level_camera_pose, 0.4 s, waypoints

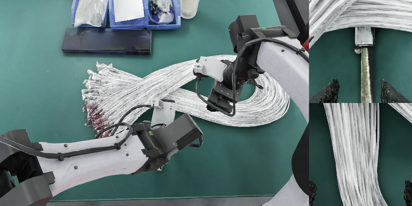R 179 614 355, -22 97 8, 37 0 93, 94. L 23 662 269, 5 80 60, 99 2 -11, 45. Camera 712, 1 88 47, 100 -1 0
R545654339478597508537500593094 L506666317505580560599502489045

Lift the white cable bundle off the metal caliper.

R543654339476597507534502594094 L508664319505577563600502490044
